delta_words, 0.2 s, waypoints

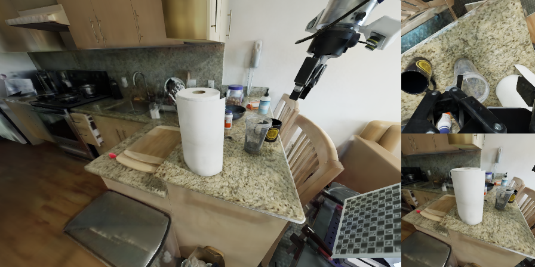R 294 119 394, -19 98 -1, -76 -15 -64, 75. Camera 384, -1 52 85, 100 2 0

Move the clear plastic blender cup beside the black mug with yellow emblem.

R left 10 down 24 away 47 tipnear 1 cw 1 tipright 3 close 11
